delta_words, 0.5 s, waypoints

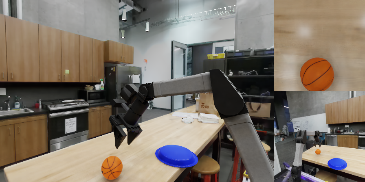R -48 261 578, -53 82 23, 58 15 80, 72. Camera 406, 0 7 100, 100 -2 0

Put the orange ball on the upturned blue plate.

R left 13 down 39 near 2 tipaway 2 ccw 4 tipright 10 open 2
